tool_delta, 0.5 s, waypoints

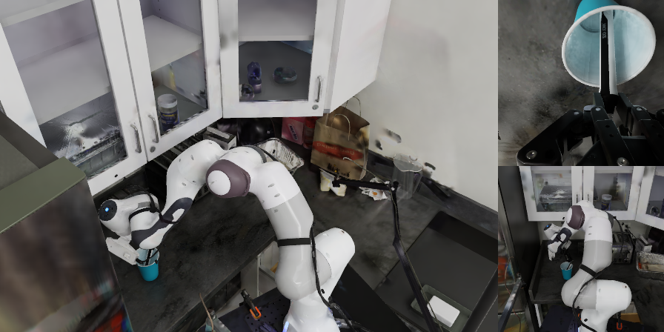R -362 1366 1116, 21 91 37, -84 -2 54, 23. Camera 1519, 0 66 75, 100 0 0

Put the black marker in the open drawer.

R413502367472500476478
